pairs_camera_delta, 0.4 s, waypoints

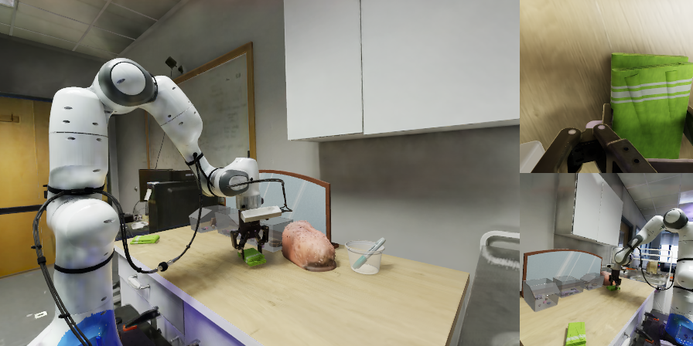R -30 294 900, 6 100 4, -90 7 -43, 64. Camera 352, -3 -100 -4

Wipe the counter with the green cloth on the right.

position x=+28 y=+3 z=+17 rotation rx=+0.3 ry=-1.4 rz=+1.0 grip=-10
